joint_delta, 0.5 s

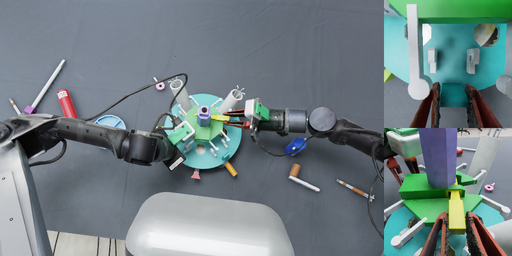R joints 15 139 -81 58 -26 -87, 433 -47 144, 3 96 -29, 100 -4 -3, 14. L joints -20 146 -48 39 81 -53, 349 92 88, 24 -24 -94, -72 -70 0, 22. Camera 159 23 1027, 26 3 -96, 10 -99 0

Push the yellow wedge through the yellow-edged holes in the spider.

R501508499494501505486 L500500500500500500478
